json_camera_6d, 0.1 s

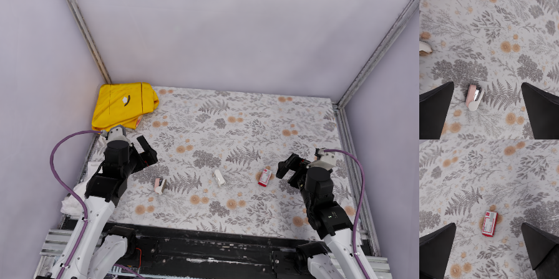R 287 99 863, 5 -55 83, 92 35 17, 91. L -239 60 884, 3 -40 92, 92 -36 -18, 91. Camera 987, 2 -52 -86
{"right": {"position": [0.287, 0.099, 0.863], "rotation": [0.386, -0.756, -0.528, 0.921, 0.350, 0.172], "gripper": 0.091}, "left": {"position": [-0.239, 0.060, 0.884], "rotation": [-0.401, -0.846, -0.352, 0.916, -0.357, -0.184], "gripper": 0.091}}

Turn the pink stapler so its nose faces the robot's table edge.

{"right": {"position": [0.257, 0.102, 0.876], "rotation": [0.520, -0.755, -0.400, 0.842, 0.531, 0.093], "gripper": 0.091}, "left": {"position": [-0.234, 0.068, 0.888], "rotation": [-0.554, -0.802, -0.225, 0.832, -0.539, -0.128], "gripper": 0.087}}
